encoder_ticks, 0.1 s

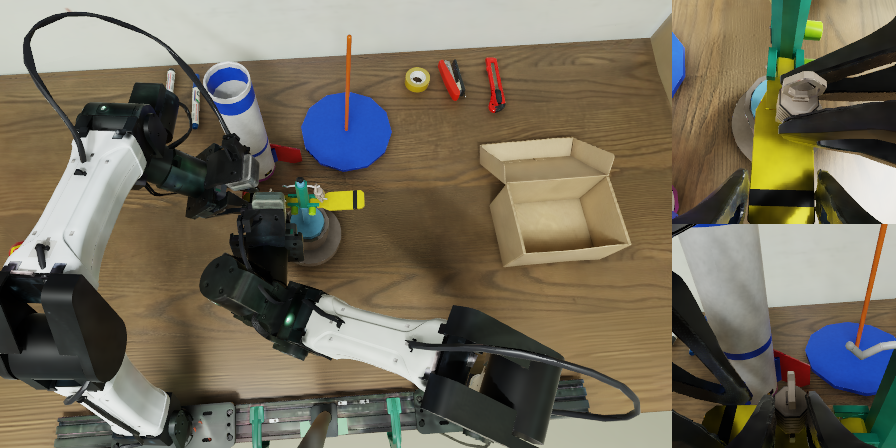R joints 64 101 57 17 63 25, 326 60 204, 98 -2 -22, -3 -100 -3, 14. L joints -7 108 92 -75 45 87, 340 97 186, -8 -70 -71, -100 6 5, 29. Camera 54 -25 835, 34 -2 -94, -7 -100 0
2777,3195,2700,2240,2760,2334,14,1973,3276,3100,1196,2566,3040,29

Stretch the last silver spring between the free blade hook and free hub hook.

2773,3188,2699,2228,2759,2337,0,1973,3276,3100,1196,2566,3040,19
